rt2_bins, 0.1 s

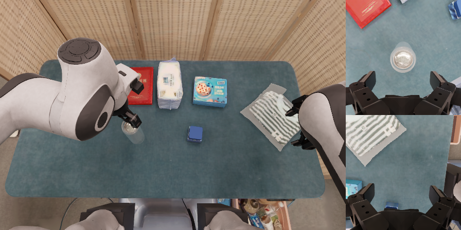R 329 -395 312, -1 2 -100, -100 3 1, 85. L 373 135 275, 0 0 -100, -56 -83 0, 85. Camera 159 -19 856, 36 -1 -93, 1 -100 2

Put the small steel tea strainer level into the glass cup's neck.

1 128 128 128 128 128 128 0 128 128 128 128 128 128 0
